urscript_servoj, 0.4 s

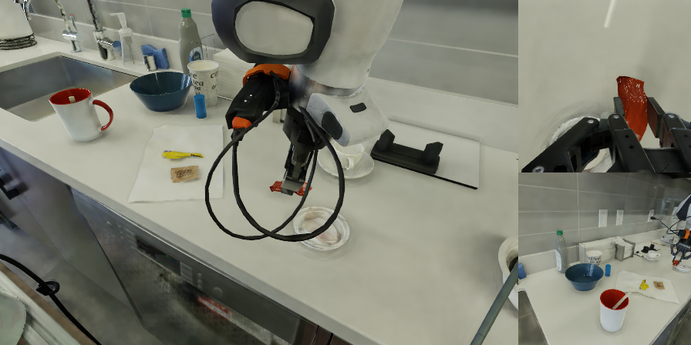R joints 10 15 -48 -132 33 133 12, 420 -277 68, 8 22 -97, 95 28 14, 28. Camera 66 -427 399, 67 40 -63, 51 -86 0
servoj([0.1681, 0.2577, -0.8336, -2.2959, 0.5757, 2.3192, 0.2036])
rq_move(174)

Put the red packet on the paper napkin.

servoj([0.2516, 0.1821, -0.7930, -2.3684, 0.5331, 2.3568, 0.2153])
rq_move(254)
